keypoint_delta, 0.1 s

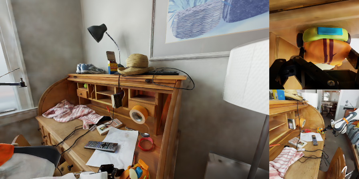R -19 394 247, 59 60 54, -67 0 74, 77. Camera 435, 0 19 98, 100 -1 0

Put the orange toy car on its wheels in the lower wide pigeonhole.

R497487501472502529526501470
